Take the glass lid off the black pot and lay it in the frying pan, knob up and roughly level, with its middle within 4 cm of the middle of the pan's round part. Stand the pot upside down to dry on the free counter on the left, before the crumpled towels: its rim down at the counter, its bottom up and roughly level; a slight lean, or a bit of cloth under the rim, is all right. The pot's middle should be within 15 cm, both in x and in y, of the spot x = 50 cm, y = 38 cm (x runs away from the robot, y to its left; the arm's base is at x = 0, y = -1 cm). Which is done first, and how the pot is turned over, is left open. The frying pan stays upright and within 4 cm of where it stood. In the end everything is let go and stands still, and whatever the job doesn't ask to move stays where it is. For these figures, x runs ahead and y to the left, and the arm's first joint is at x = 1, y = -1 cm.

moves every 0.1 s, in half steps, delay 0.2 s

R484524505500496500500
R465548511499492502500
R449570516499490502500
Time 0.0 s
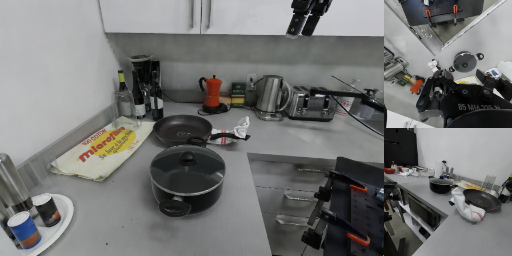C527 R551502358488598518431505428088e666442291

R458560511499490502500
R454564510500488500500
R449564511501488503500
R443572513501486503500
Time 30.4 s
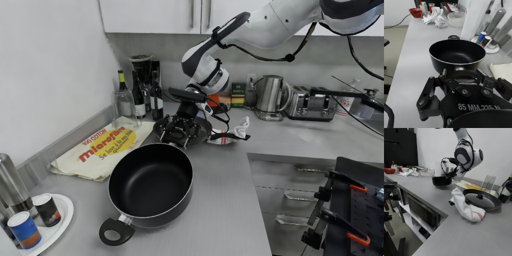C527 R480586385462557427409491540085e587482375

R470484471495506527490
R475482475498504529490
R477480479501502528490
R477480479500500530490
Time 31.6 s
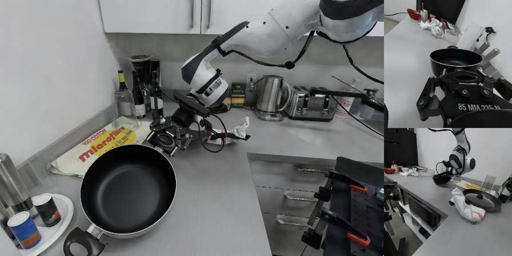C527 R471582374450539423416457533085e588485378

R493488501502506510490
R493488501502506508490
R493488501501506507490
R496490500502504505490
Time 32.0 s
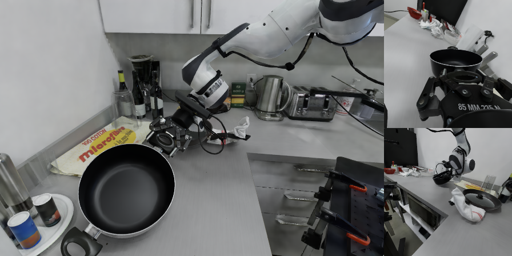C527 R470582374448537423418454533085e589485378

R500490500
R502492501
R502494501
R503496499
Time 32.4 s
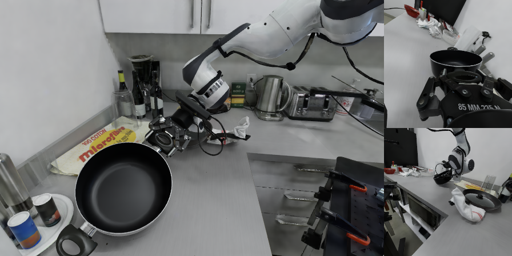C527 R469581374446536424419452535085e590485379

R503496499
R503496499
R503496499
R502498501
R502498501
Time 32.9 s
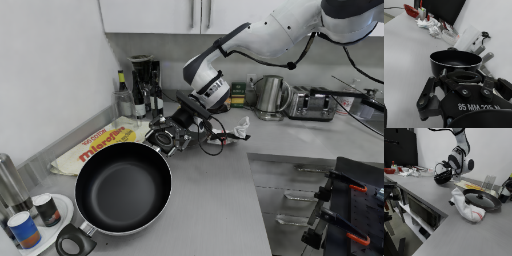C527 R469580374446536424420452535085e590484379

R502500501
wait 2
R502502501
R509502496498498508490
R518500492499494515490
R531502480502490530490
R542504472505486541490
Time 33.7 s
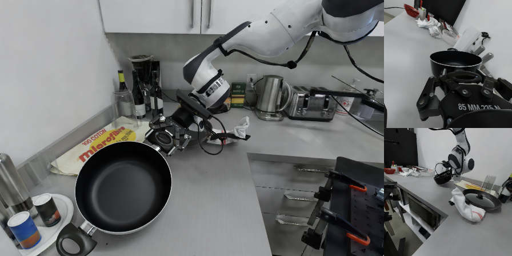C527 R470580374445535424420450534085e591484379

R548506465509486548490
R551508459509486550490
R551512455511486551490
R549518454514486550490
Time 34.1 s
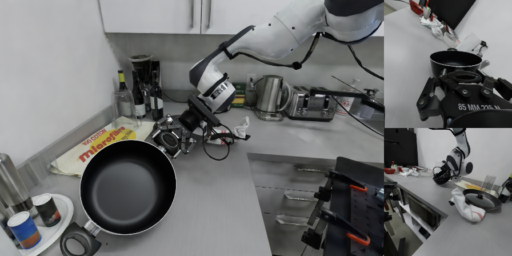C527 R476580372443528423430434527085e595484382

R549522451516486551490
R547528450516488551490
R544532451517488550490
R542536455518490548490
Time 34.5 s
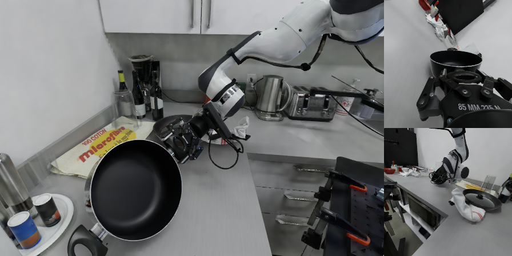C527 R483581367442520421448416517085e600483385

R539538457517492545490
R536540458518492543490
R533542459517494541490
R531544460516494538490
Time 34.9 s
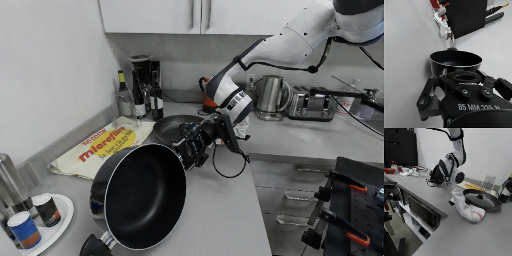C527 R490583363441514420468406507085e604484387

R530540461517494536490
R530538461518494534490
R531532462522494532490
R534524461525494529490
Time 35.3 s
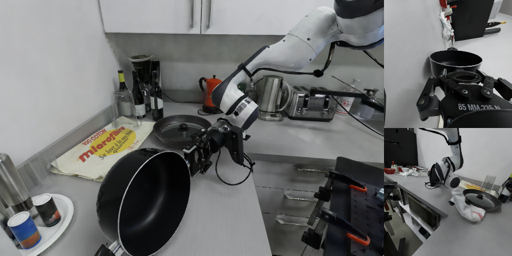C527 R496585359440510420486401498085e608486389

R535516460529494527490
R537510461531492523490
R540502463534492521490
R543500462537490520490
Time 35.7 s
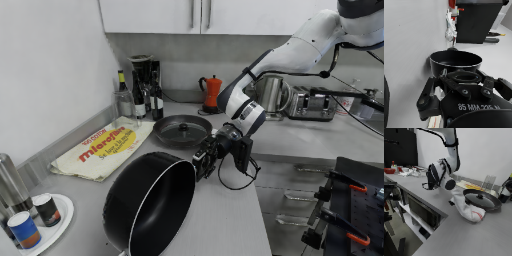C527 R501587355440510421500401487085e611485390

R549502463540488519490
R552504466542488520490
R554504470544488519490
R557504474546488520490
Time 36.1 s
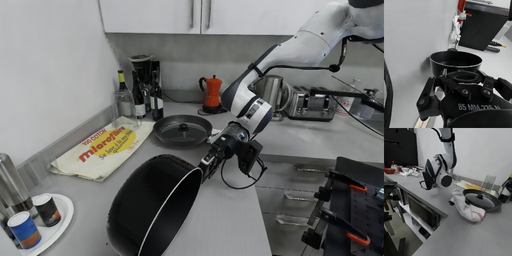C527 R506585350441515421512405473085e615479389

R555506477546486520490
R553508481548484521490
R549516485546482524490
R542522489544480528490
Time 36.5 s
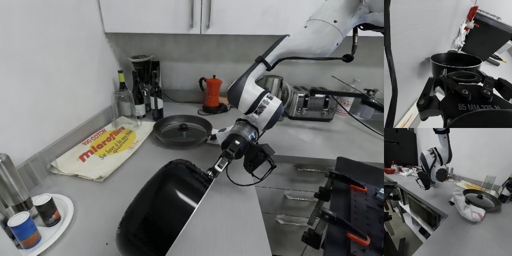C527 R513584345443524421525413456085e617472386

R536528492544476528490
R532534495544472528490
R527532501546470524490
R521528502547468523490
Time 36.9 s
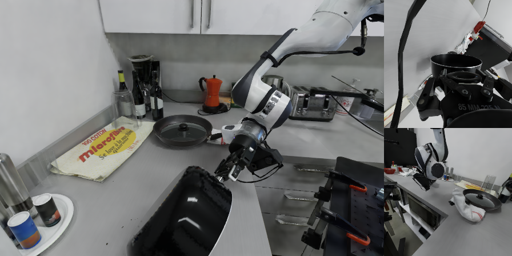C527 R518586341447530421541427445085e618468383

R514524508549468519490
R509522509550468517490
R504528514550468517490
R500530513551468518490
